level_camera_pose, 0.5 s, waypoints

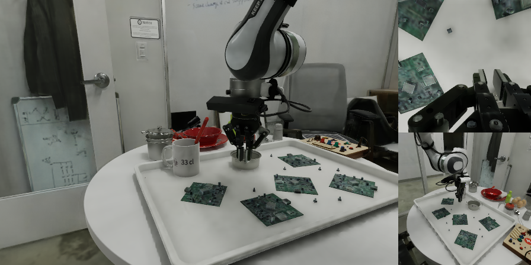R 122 231 611, 0 100 2, -81 -1 59, 13. Camera 305, 0 25 97, 100 2 0
R530558403500600502419499559013

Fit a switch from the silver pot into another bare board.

R538557434500600499402500520013
